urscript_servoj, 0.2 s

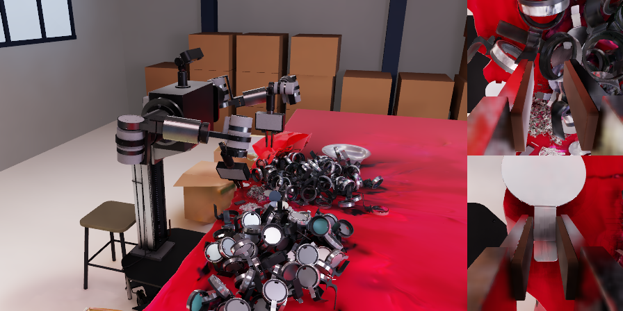R joints -7 103 -16 -98 58 51 36, 254 72 22, 10 53 -84, 100 -5 9, 13. L joints -14 71 0 -104 76 -91 5, 352 236 195, 0 0 -100, 100 0 0, 17. Camera 856 -1677 856, -32 88 -34, 94 34 0
servoj([-0.1251, 1.8043, -0.2737, -1.7165, 1.0105, 0.8985, 0.6246]) # right
rq_move(210) # right
servoj([-0.2523, 1.2359, -0.0066, -1.8215, 1.3210, -1.5962, 0.0791]) # left
rq_move(195) # left

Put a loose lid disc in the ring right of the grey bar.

servoj([-0.1223, 1.7909, -0.2384, -1.7317, 1.0283, 0.9283, 0.6013]) # right
rq_move(229) # right
rq_move(194) # left
